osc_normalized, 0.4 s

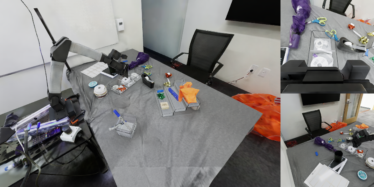R 522 15 83, 67 3 -74, 22 -96 16, 44. Camera 192 -728 610, 39 62 -67, 81 -58 -6

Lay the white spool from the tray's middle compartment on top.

[0.042, 0.022, -0.127, 0.010, -0.010, 0.014, -0.20]
